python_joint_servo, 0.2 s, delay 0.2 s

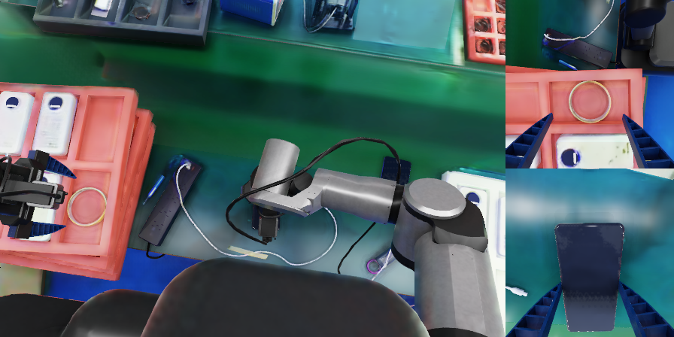R joints -61 -24 81 -85 126 -71 -15, 294 -21 34, -1 0 -100, -8 100 0, 73. L joints -47 123 -80 -118 -48 -44 14, 197 388 247, 3 -34 -94, -100 -3 -2, 95. Camera 142 -3 948, 24 3 -97, 14 -99 0
right.servo_j([-1.071, -0.417, 1.414, -1.485, 2.193, -1.247, -0.263])
right.gripper.move(0.073)
left.servo_j([-0.813, 2.151, -1.401, -2.063, -0.837, -0.768, 0.246])
left.gripper.move(0.095)

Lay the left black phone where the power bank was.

right.servo_j([-1.091, -0.397, 1.467, -1.434, 2.175, -1.191, -0.256])
right.gripper.move(0.032)
left.gripper.move(0.096)
